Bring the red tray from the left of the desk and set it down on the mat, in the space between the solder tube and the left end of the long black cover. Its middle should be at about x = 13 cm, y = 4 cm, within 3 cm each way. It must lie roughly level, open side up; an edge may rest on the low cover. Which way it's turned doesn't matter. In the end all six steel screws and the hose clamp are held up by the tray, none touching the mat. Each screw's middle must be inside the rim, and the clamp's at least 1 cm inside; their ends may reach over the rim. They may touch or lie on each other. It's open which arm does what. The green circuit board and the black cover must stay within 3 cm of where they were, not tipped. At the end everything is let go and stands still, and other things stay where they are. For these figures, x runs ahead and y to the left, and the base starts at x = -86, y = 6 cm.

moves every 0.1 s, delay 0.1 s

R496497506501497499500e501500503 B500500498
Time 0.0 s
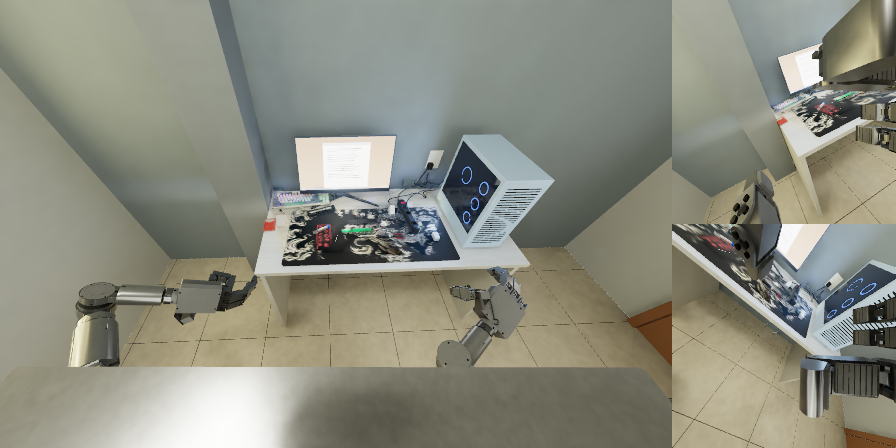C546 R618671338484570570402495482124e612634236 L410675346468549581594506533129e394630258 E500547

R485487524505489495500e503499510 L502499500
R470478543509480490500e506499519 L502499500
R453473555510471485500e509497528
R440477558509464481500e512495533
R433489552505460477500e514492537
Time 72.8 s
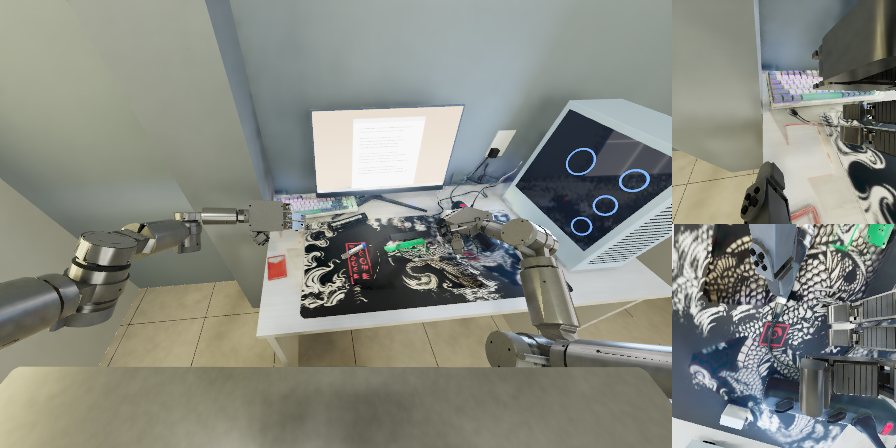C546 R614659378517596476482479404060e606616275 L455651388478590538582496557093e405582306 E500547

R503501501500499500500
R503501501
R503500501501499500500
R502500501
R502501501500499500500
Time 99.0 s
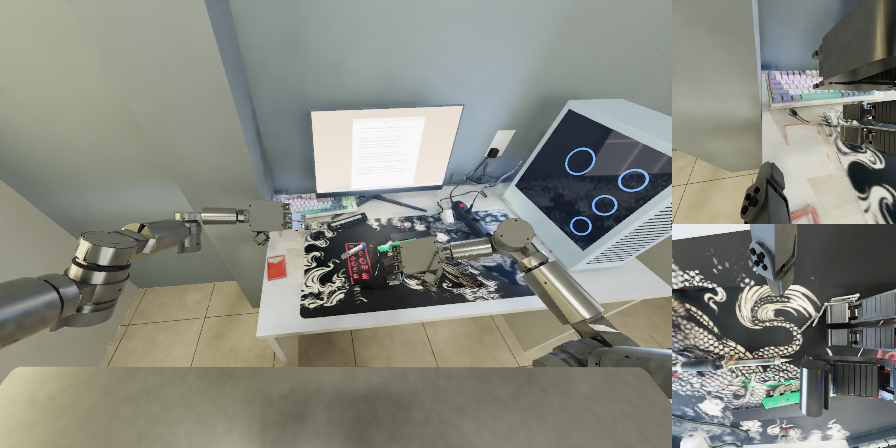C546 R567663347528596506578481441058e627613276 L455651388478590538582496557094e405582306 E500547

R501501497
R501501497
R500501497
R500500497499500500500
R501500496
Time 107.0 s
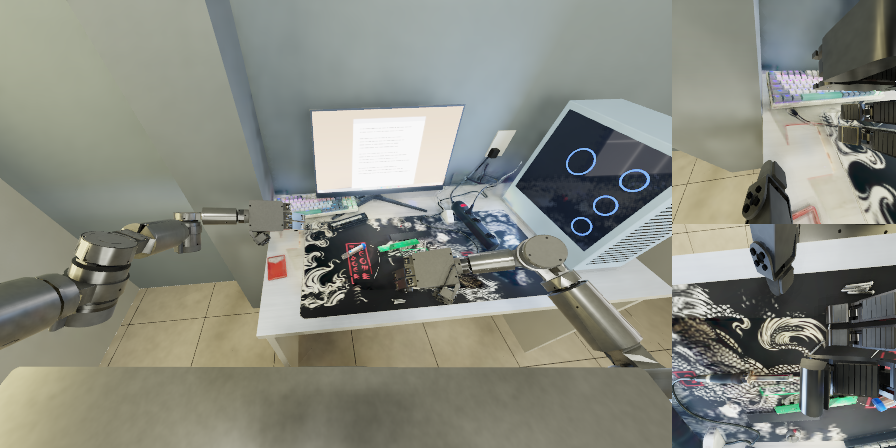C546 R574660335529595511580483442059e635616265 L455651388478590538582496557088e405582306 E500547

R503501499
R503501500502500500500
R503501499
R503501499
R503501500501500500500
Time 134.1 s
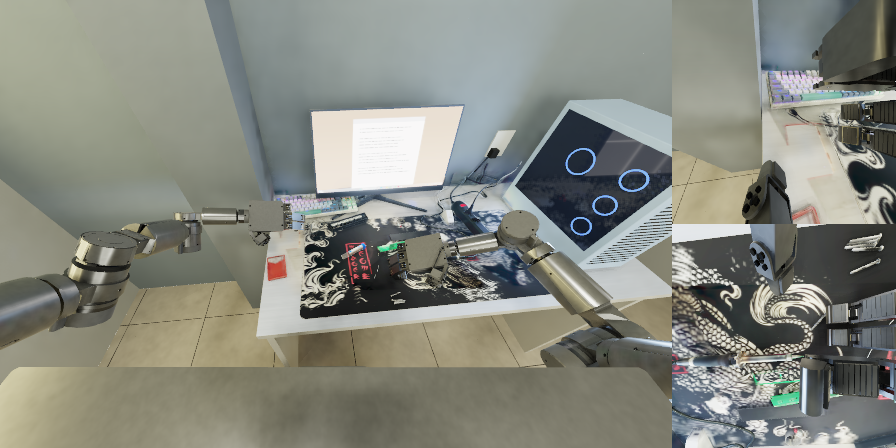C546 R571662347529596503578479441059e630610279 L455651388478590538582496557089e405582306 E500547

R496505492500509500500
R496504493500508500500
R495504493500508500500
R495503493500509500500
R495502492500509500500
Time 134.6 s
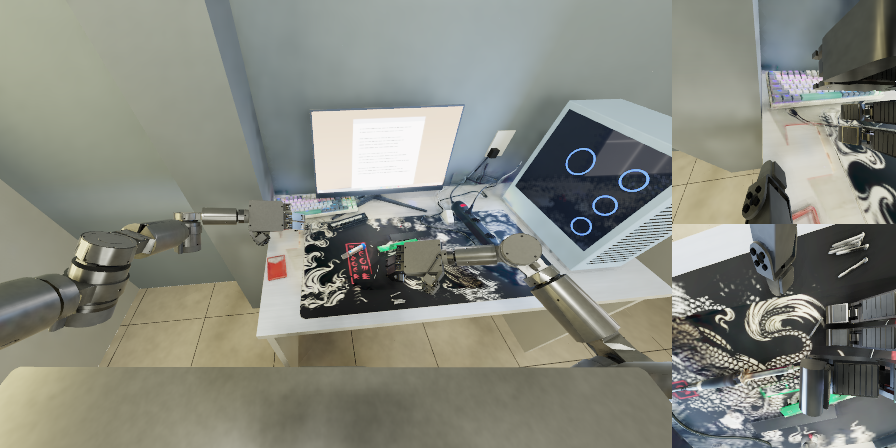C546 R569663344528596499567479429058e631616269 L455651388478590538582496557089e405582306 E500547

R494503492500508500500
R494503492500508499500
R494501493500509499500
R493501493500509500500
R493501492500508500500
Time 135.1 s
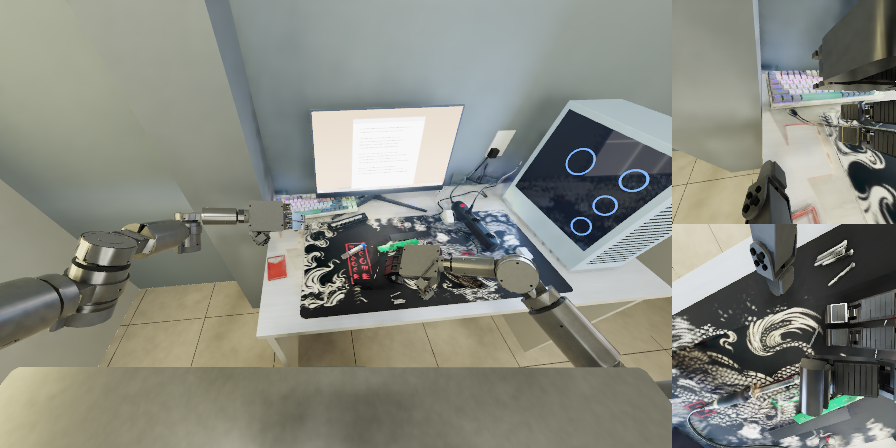C546 R566663341529596495554479419057e627622260 L455651388478590538582496557089e405582306 E500547

R493501492500508500500
R493501493500508500500
R495501495500505500500
R496501495500504500500
R495501495500506500500
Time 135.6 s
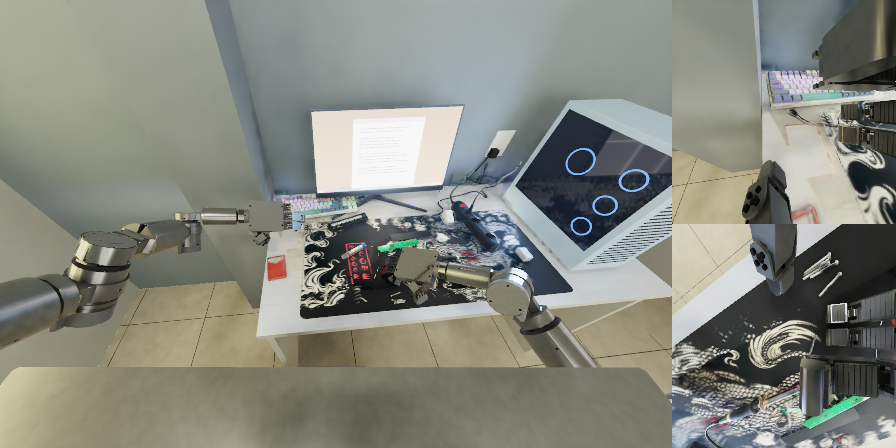C546 R563663338528596492544480412058e619627252 L455651388478590538582496557089e405582306 E500547

R495502495500506500500
R496501495499505500500e490504491
R496501495499504500500e491503492
R496501496500504500500
R496500496500504500500
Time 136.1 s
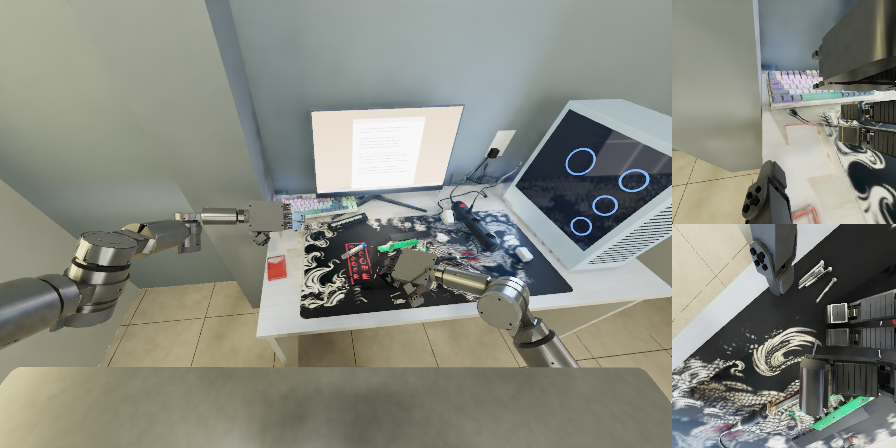C546 R561663336527596489534480408058e613629246 L455651388478590538582496557089e405582306 E500547

R497500496500504500500
R497501496499503500500
R497501497499503500500
R497501498
R497501497500502500500
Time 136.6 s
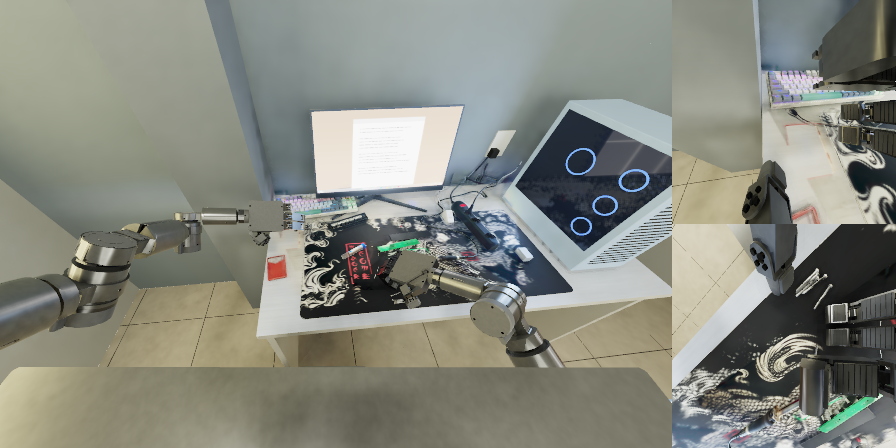C546 R560663334527596488529480407058e607630243 L455651388478590538582496557089e405582306 E500547

R498501497500503500500
R498501498
R498500498499502500500
R498500498
R497501498500502500500
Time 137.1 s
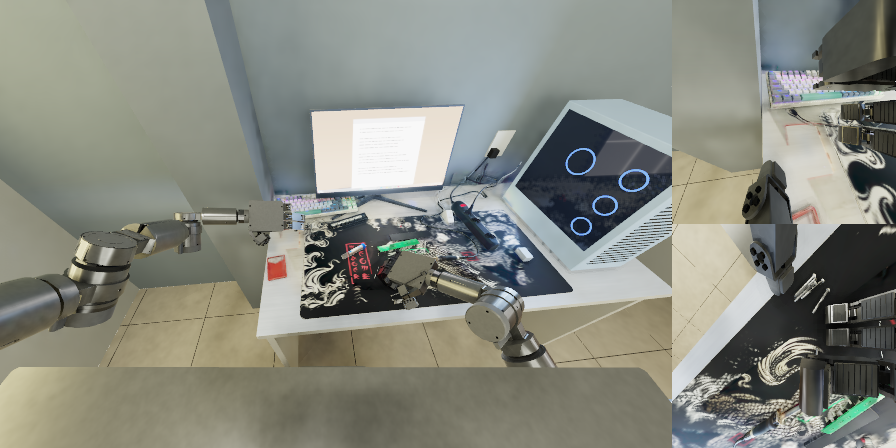C546 R559663333526596486526480406058e603630240 L455651388478590538582496557089e405582306 E500547

R498501498500503500500
R498501498
R497501498500502500500
R497501497
R498500497500502500500
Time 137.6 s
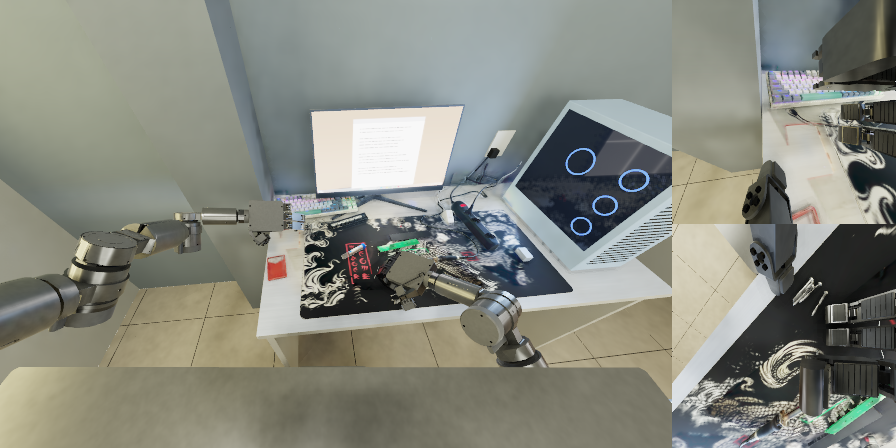C546 R558663333526596486522480404058e600630238 L455651388478590538582496557089e405582306 E500547

hold
hold
hold
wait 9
R500495501
R500489501
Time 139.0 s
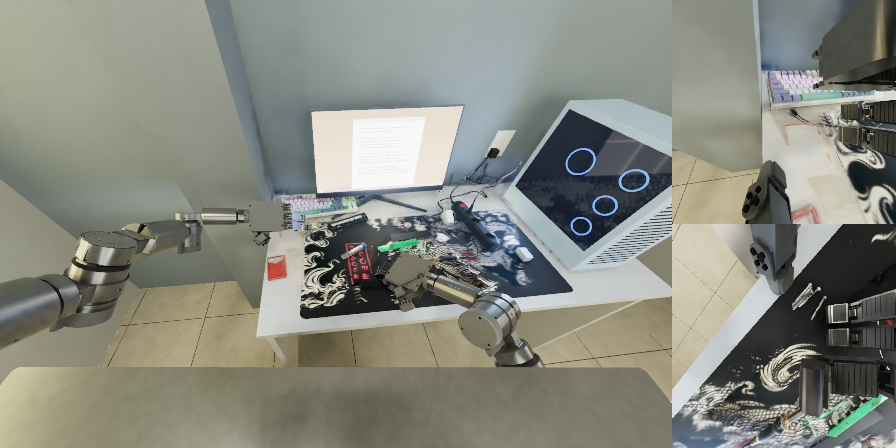C546 R557663332525596485521479404058e599630238 L455651388478590538582496557089e405582306 E500547

R502492503500495500500
R503497506500491500500
R505499510500487500500
R505499512500484500500
R506498512501484500500
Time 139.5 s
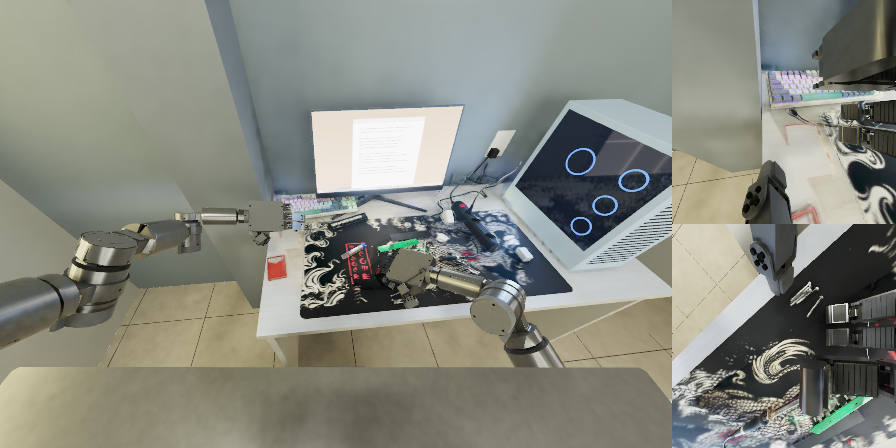C546 R558660334527596488538478410059e609629247 L455651388478590538582496557089e405582306 E500547

R505499511500485500500
R504499508500490500500
R504498507500492500500
R504499508500490500500
R503499508500490500500
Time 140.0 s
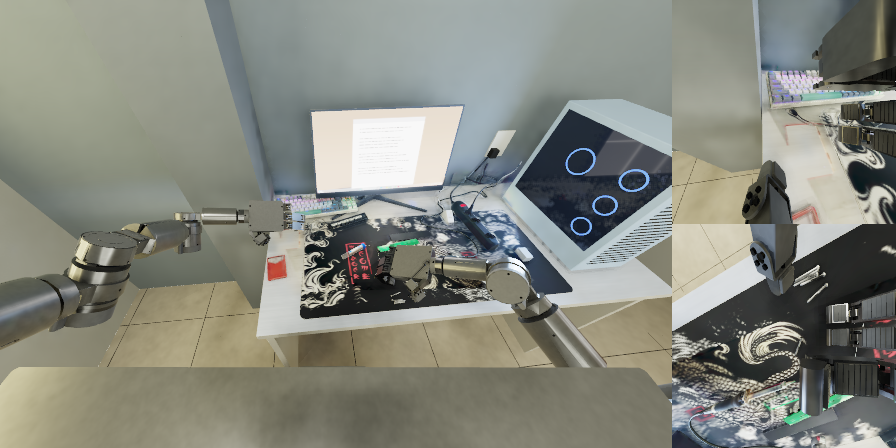C546 R560660339529596495555479419059e622624259 L455651388478590538582496557089e405582306 E500547

R502499505500494501500
R502499504500494501500e511490513
R502500505500493500500
R503499506500493500500
R502499505499494500500
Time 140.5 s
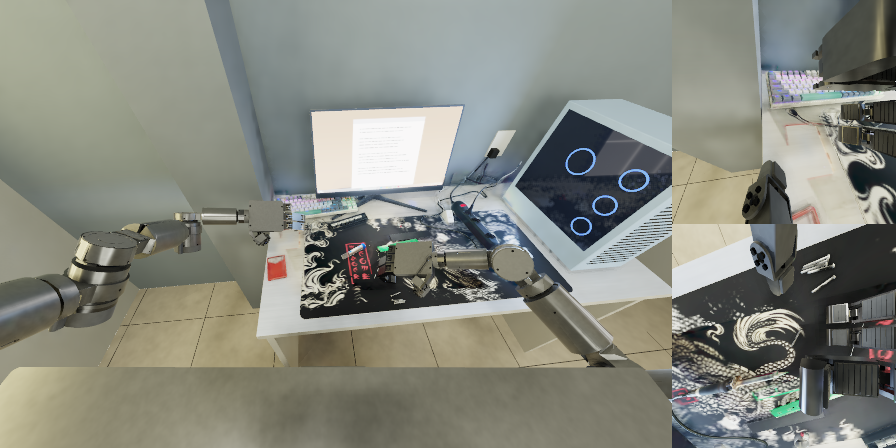C546 R561660342529596499565479427059e628618268 L455651388478590538582496557089e405582306 E500547

R502499504499495500500
R502499504500495500500
R501499504500495500500
R501499503500496500500
R501499503500496500500
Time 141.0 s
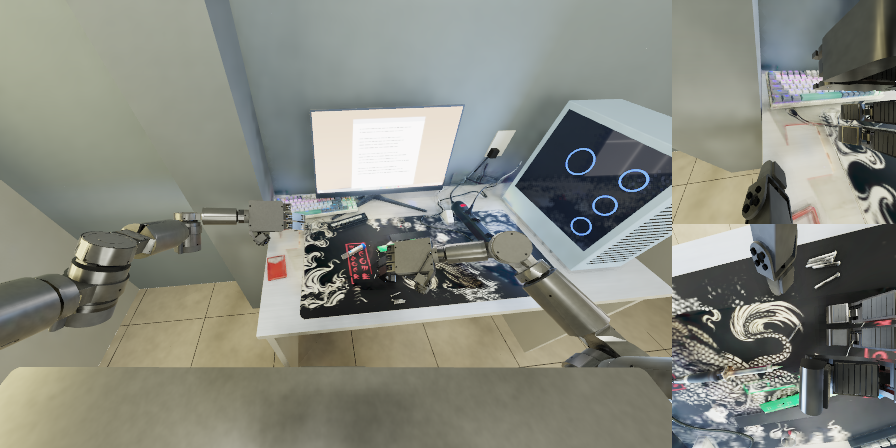C546 R562660343529596501572479434059e629615273 L455651388478590538582496557089e405582306 E500547

R501500503500496500500
R501499503
R501499503500497501500
R501500503500496500500
hold
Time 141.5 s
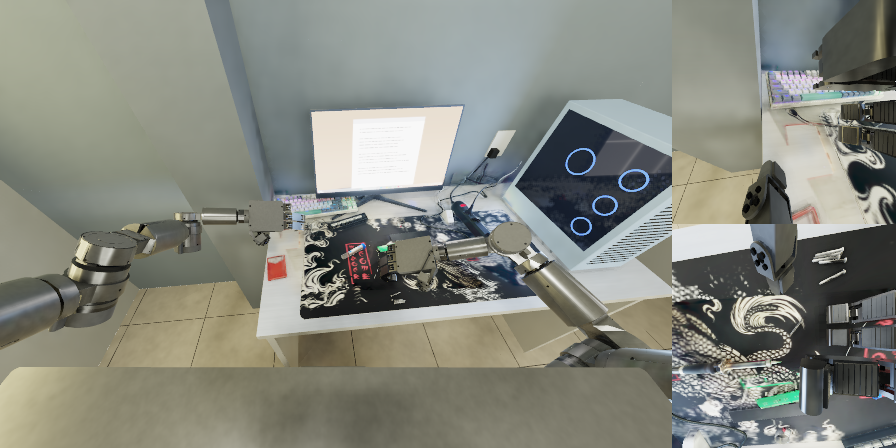C546 R563660345529596503576478439059e629612277 L455651388478590538582496557089e405582306 E500547

R500499502500498500500
R501500502500497501500
R501500503500496500500
R500499503500497500500
R500499503501497500500
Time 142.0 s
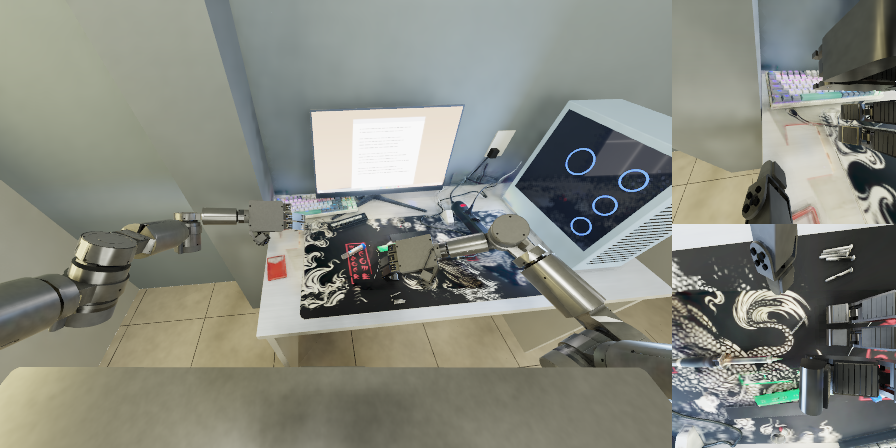C546 R564660346529595504579478443059e629610280 L455651388478590538582496557089e405582306 E500547

R501500502
hold
hold
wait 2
R504500501
R507500502
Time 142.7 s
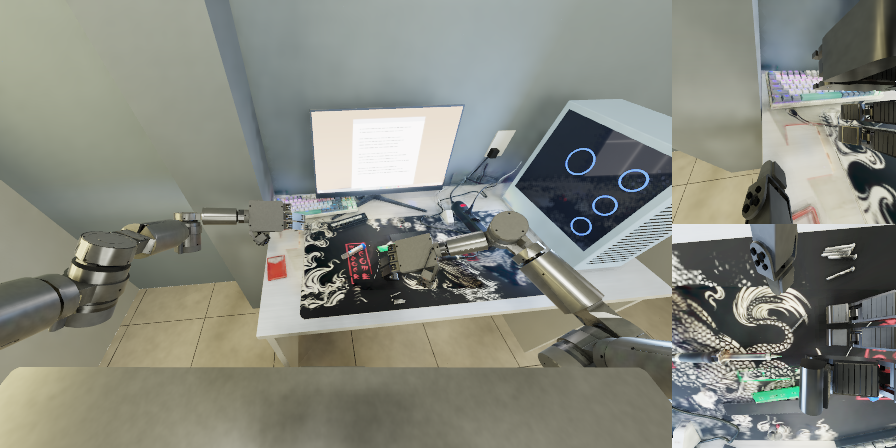C546 R565660346529595505581478445059e629609281 L455651388478590538582496557089e405582306 E500547

R508500502
R507500501499501500500
R507500501
R506500502
R506500501
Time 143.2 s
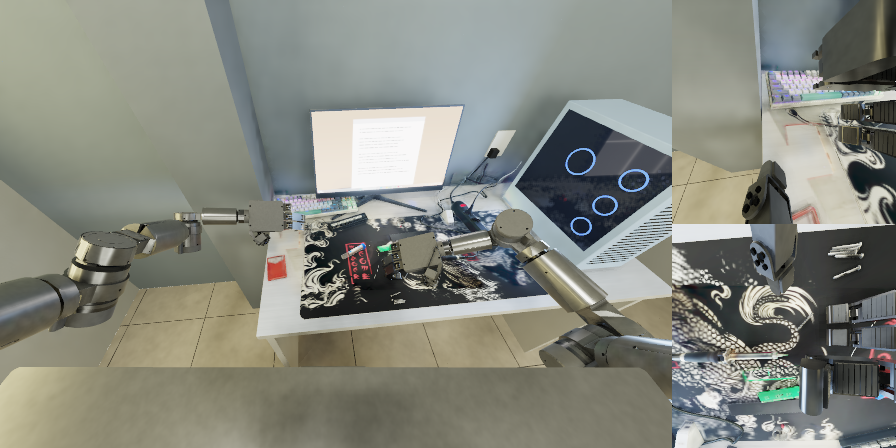C546 R567660347529596504580478445059e629608281 L455651388478590538582496557089e405582306 E500547

R505500501500501500500
R504500501
R503500501
R502500501
R503501501
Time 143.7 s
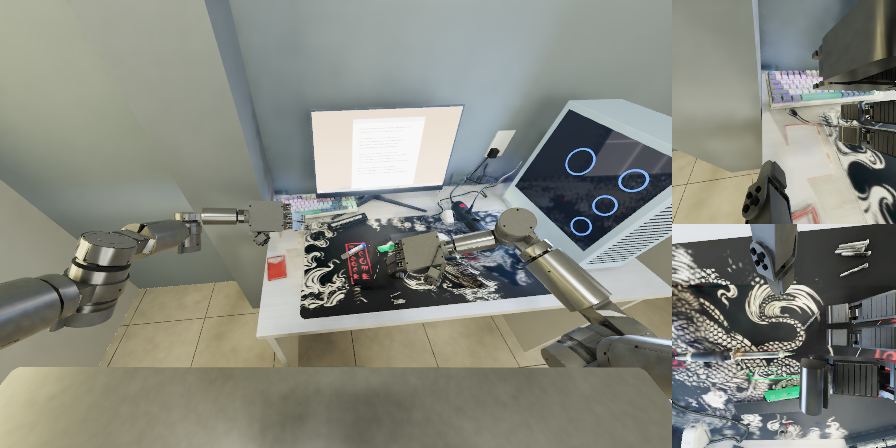C546 R569660348529596504580478444059e630608281 L455651388478590538582496557089e405582306 E500547

R503501500
R503501500
R502501501501501500500
R502501501
R503501501
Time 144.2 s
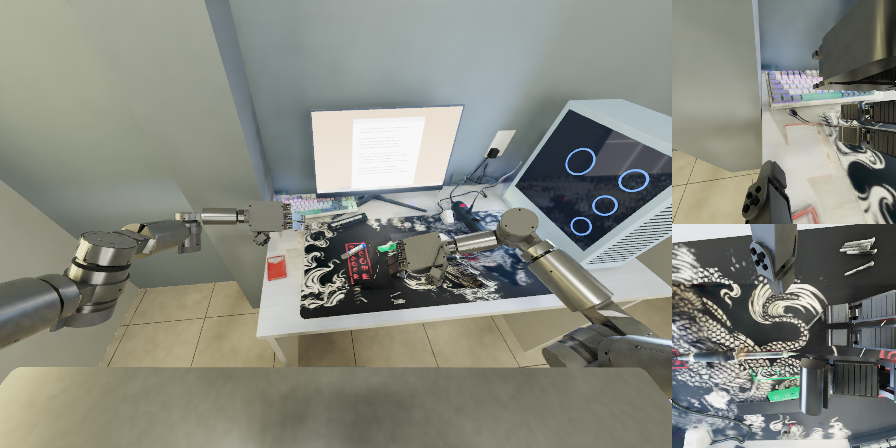C546 R571660348529596504580479443059e631608281 L455651388478590538582496557089e405582306 E500547

R503501501
R502501501
R502501500
R502501500
R503501501
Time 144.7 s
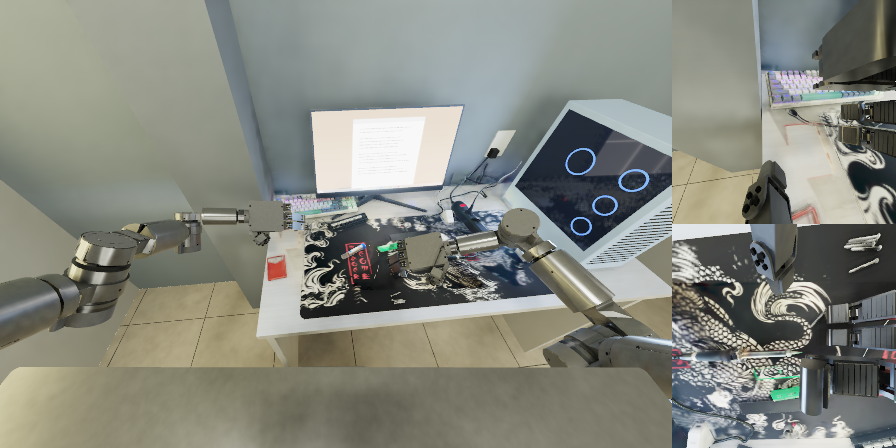C546 R572660349529596505579479443059e631608281 L455651388478590538582496557089e405582306 E500547

R502501501499501500500
R502501500
hold
hold
hold
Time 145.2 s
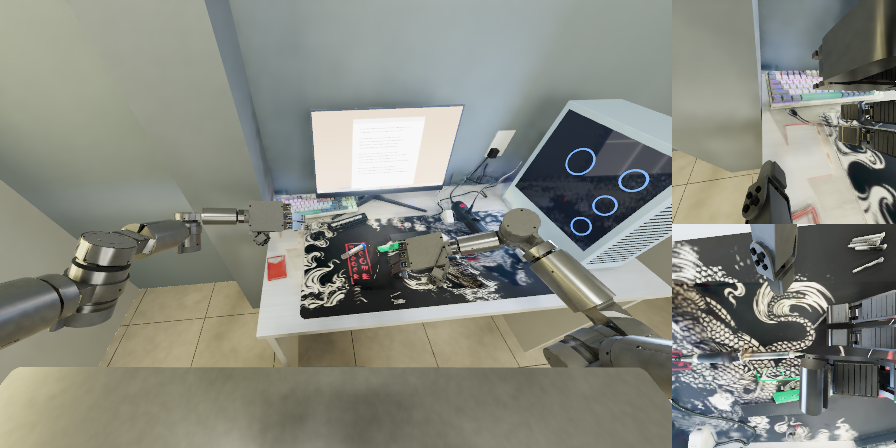C546 R573661348529596504579478443059e631608281 L455651388478590538582496557089e405582306 E500547

hold
R500501500
R500502500
R500502500
R500502500
R500502500
R500502500
R500502500
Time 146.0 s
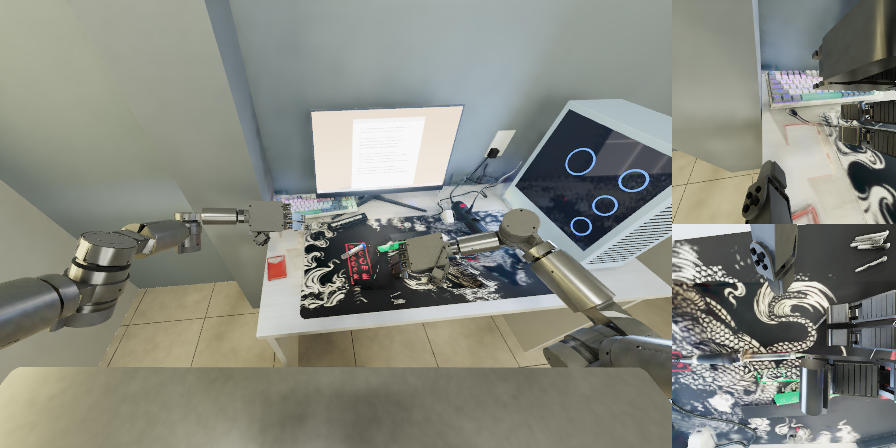C546 R573662348529596504579478443059e631608280 L455651388478590538582496557089e405582306 E500547

R500500500
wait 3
R500502500
R500503500
R497502497500504500500
R494501493500507500500
R494502492501508500500
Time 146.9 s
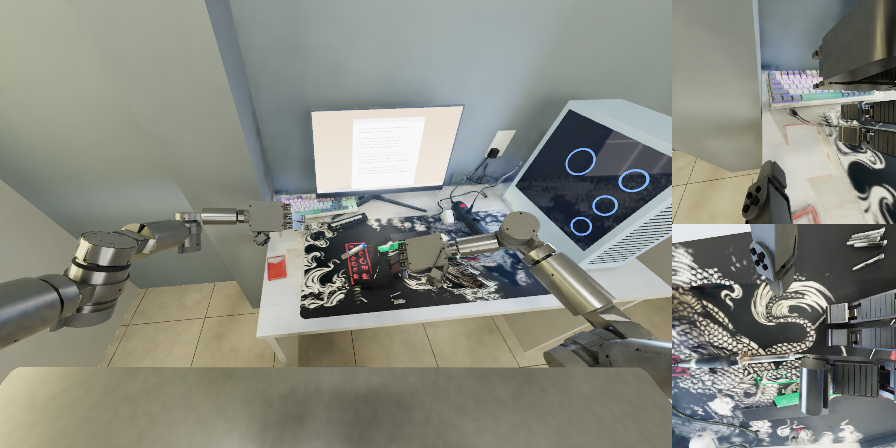C546 R571662347528596502576479438058e631610277 L455651388478590538582496557089e405582306 E500547

R494503492501508500500
R494502492500508500500
R494502492500508500500
R494502492500508500500
R493501492500508500500
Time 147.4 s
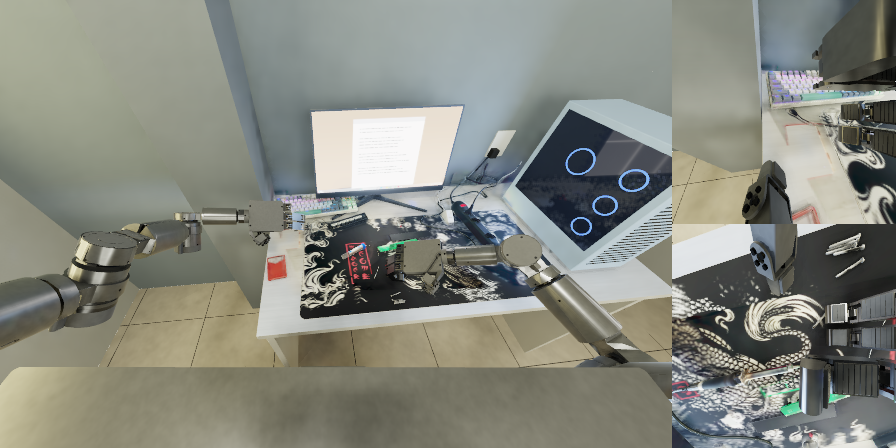C546 R569662344528596499566479428058e632616269 L455651388478590538582496557089e405582306 E500547

R493501492500508499500
R493501492500509499500
R493501493501509500500
R493502493501508500500
R496501495500504500500
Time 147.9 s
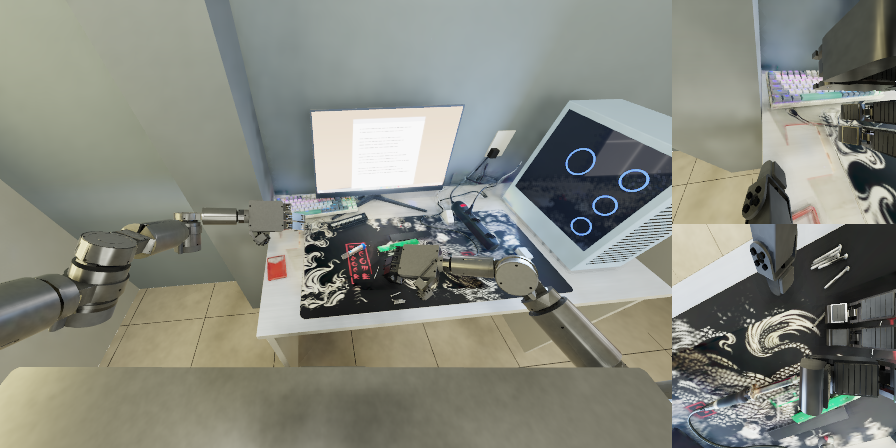C546 R565662340528596494553480418058e628622259 L455651388478590538582496557089e405582306 E500547

R496500496500504500500
R495501495500506500500
R495501495500505500500
R495501496500504500500
R495501496500505500500
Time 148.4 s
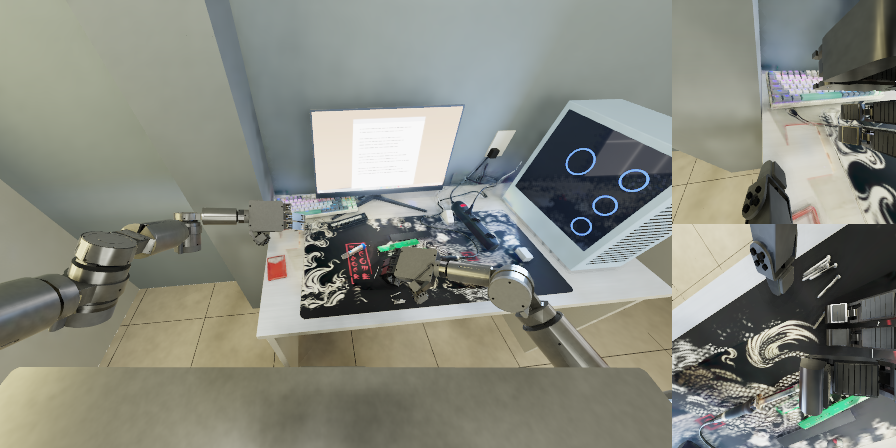C546 R563663338527596492546479414058e622626254 L455651388478590538582496557089e405582306 E500547

R496501496500505500500
R497500496500504500500
R497500496500503500500
R497501497500503500500
R497501497500503500500
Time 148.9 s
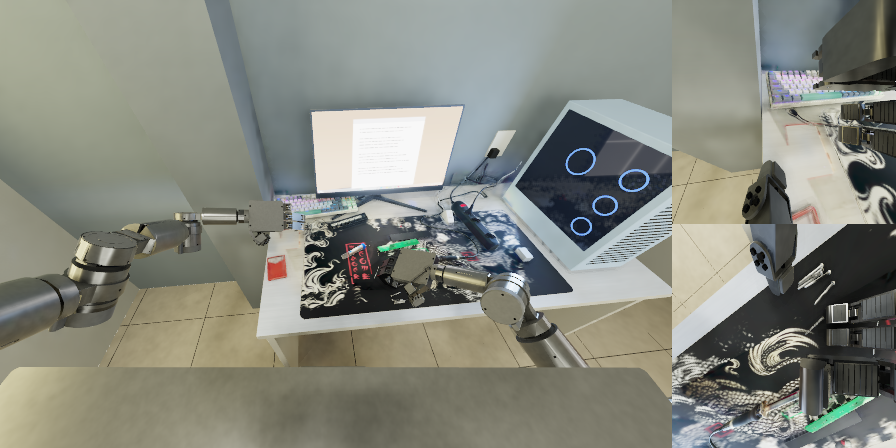C546 R561663336527596490540480411058e617628249 L455651388478590538582496557089e405582306 E500547

R497502497500503500500
R498502498
R498500498499502500500e498501498
R498500498
R498501498500502500500
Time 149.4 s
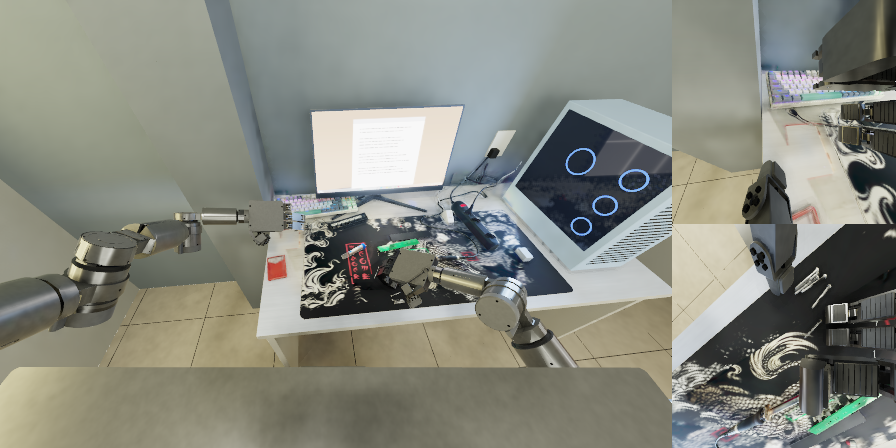C546 R560663335527596489536480409058e614629247 L455651388478590538582496557089e405582306 E500547

R499500498
R498500498500502500500
R498501498
R498501497500502500500
R498500498
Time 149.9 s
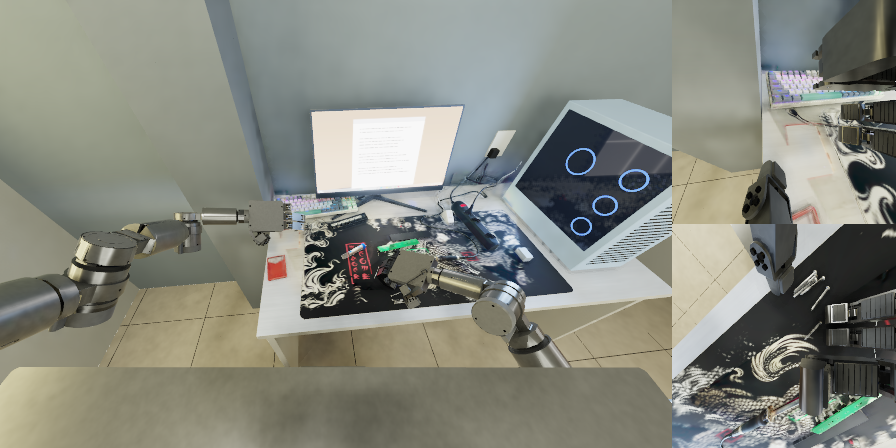C546 R559663335527596489533480408058e611629245 L455651388478590538582496557089e405582306 E500547

R497500498499502500500
R498501498
R498501498500502500500
R499500498
hold
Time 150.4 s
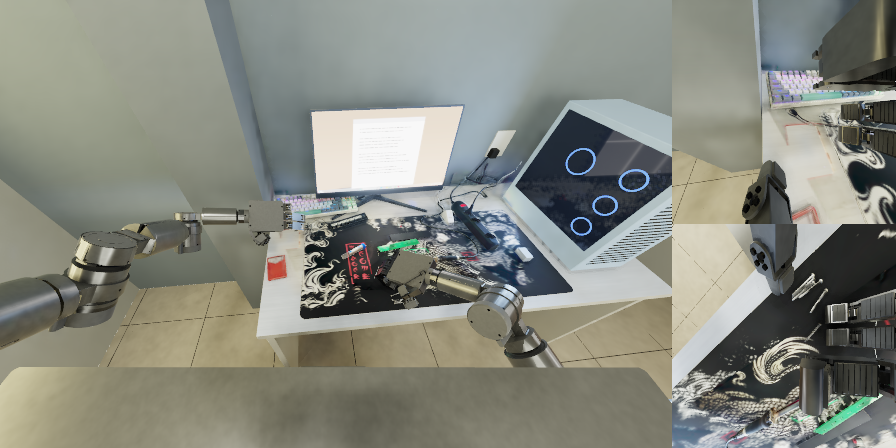C546 R558663334526596488530480407058e608630243 L455651388478590538582496557089e405582306 E500547

hold
hold
R500500500
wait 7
R501495501
R502489503
R505492504
R507497504501498500500
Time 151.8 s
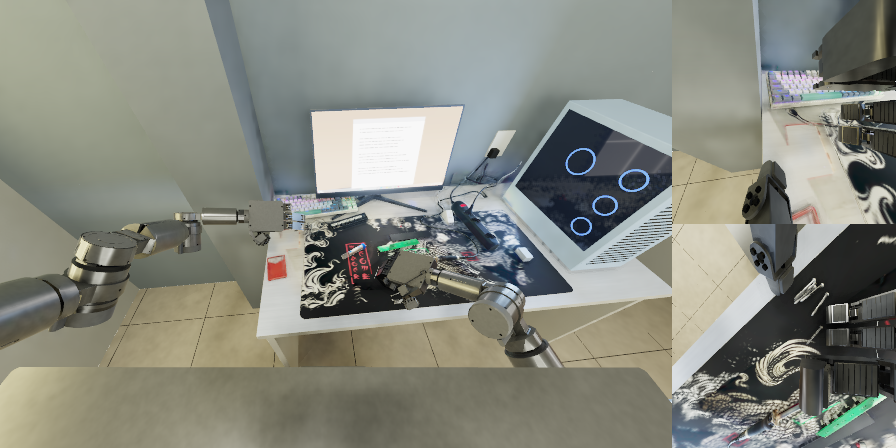C546 R558661333526596486530478407059e608630244 L455651388478590538582496557089e405582306 E500547

R507499502
R507500502500498500500
R505500502
R505499503500498500500
R505499502
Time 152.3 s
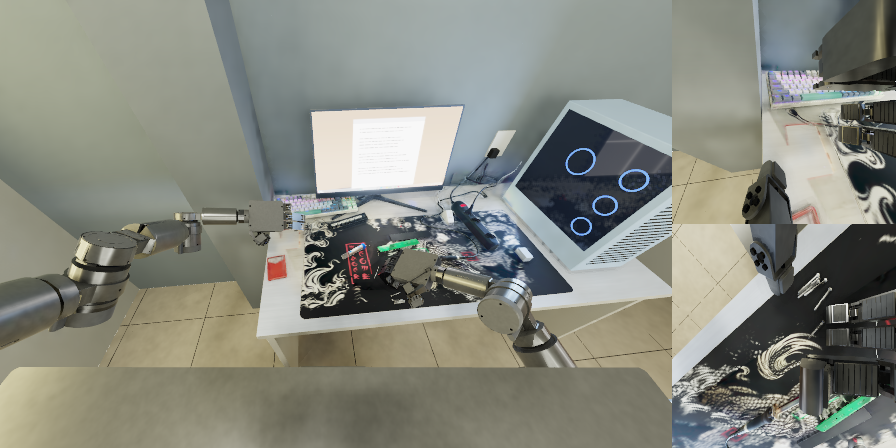C546 R561660334526596487533478408059e612629246 L455651388478590538582496557089e405582306 E500547

R505499502
R503500501
R503500502501499500500
R503500502
R503500502
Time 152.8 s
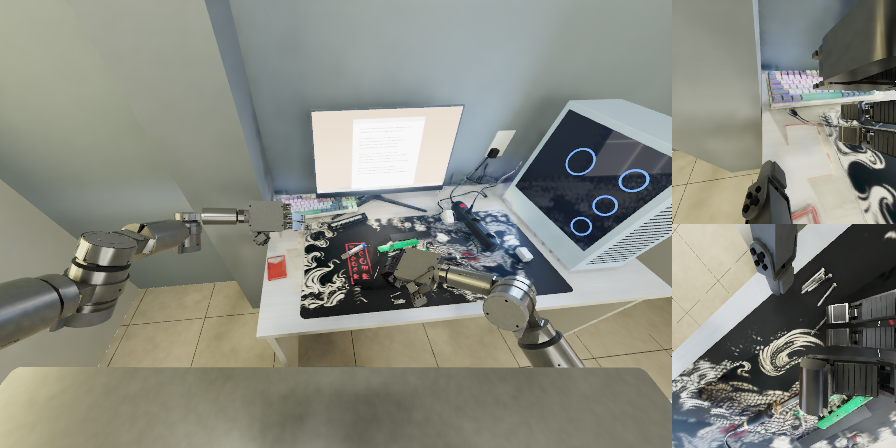C546 R563660335526596488535479409059e616628247 L455651388478590538582496557089e405582306 E500547

R503500501500499500500
R502500501
R502501501
R502501501
R503500502500499499500
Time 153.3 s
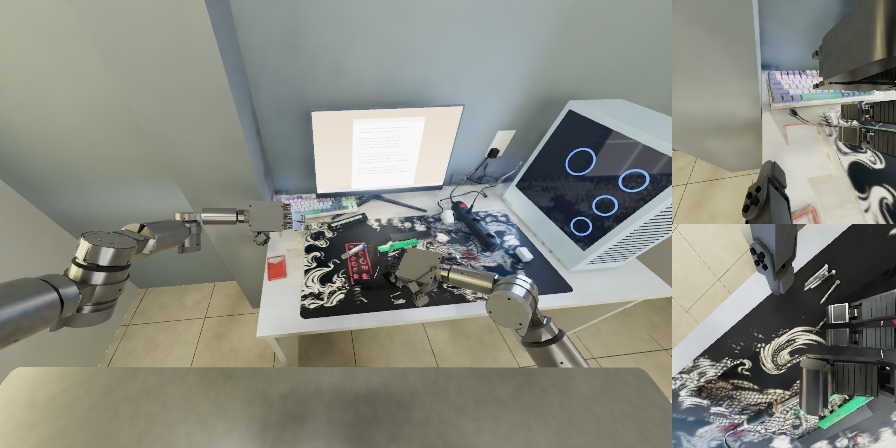C546 R564661335526596488535479409059e617628248 L455651388478590538582496557089e405582306 E500547

R503500502
R503500502
R502501501501499500500
R502500501
R502500501
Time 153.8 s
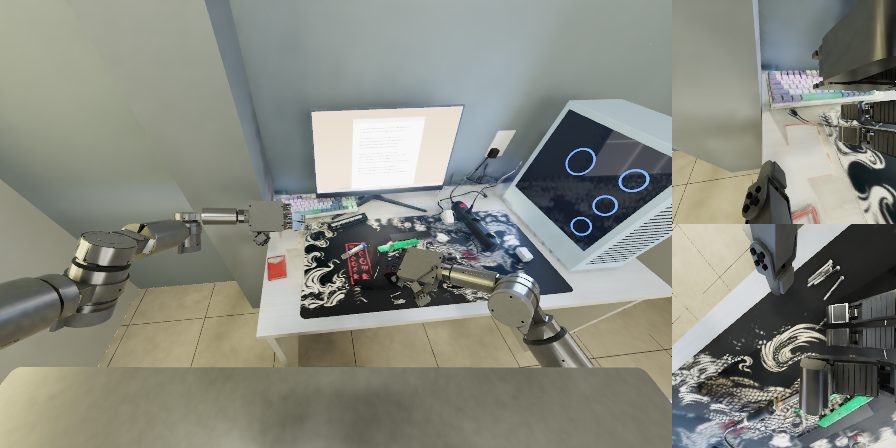C546 R565661336527596488537479409059e619628248 L455651388478590538582496557089e405582306 E500547

hold
hold
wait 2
R501501500
R500502500
hold
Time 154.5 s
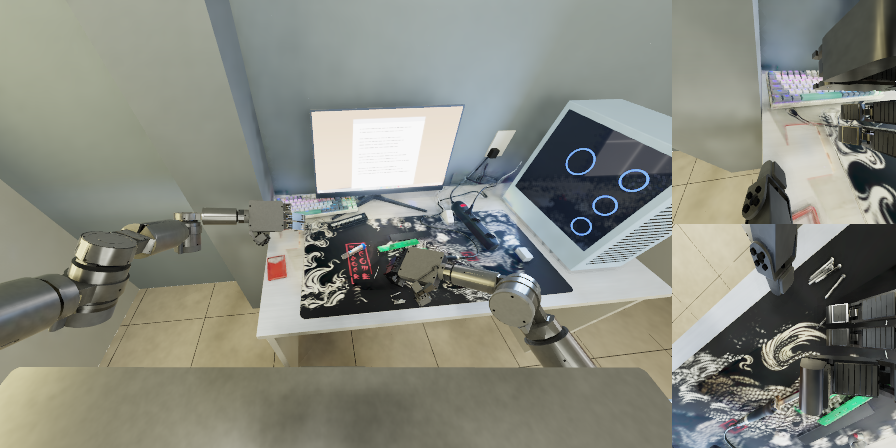C546 R566661336527596489537479409059e620627248 L455651388478590538582496557089e405582306 E500547

R500502500
R501502500
R501502500
R500502500
R500502500
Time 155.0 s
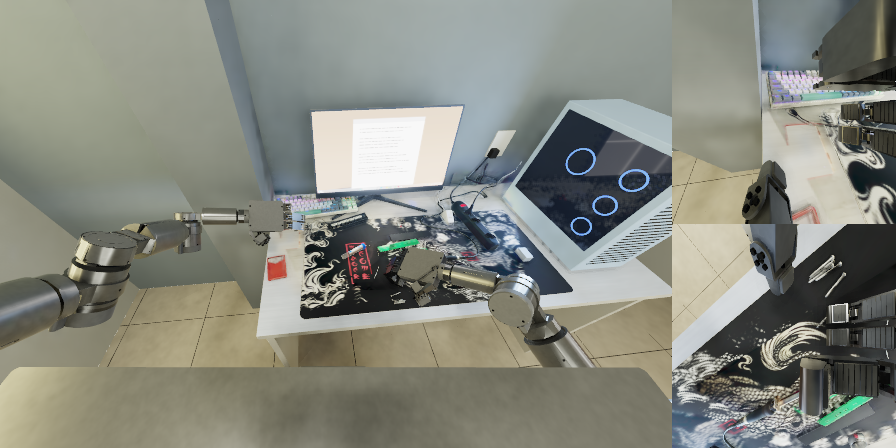C546 R566662336527596489537479409059e620627248 L455651388478590538582496557089e405582306 E500547

R500502500
R500502500
R500500500
R500500500
hold
